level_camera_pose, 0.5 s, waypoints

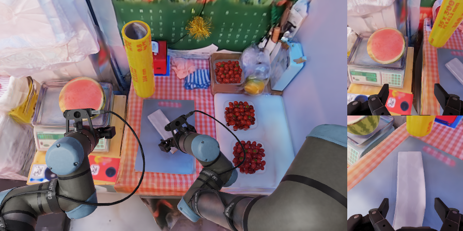R 15 943 358, -33 82 47, 81 0 58, 87. L -247 785 319, -5 82 57, 100 0 10, 84. Camera 1147, 2 90 43, 100 -3 0
R504736340467582547581500558087 L438696330495582557600500510084

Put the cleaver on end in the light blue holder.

R503740341467582546581500558087 L438696330494582558599500510085
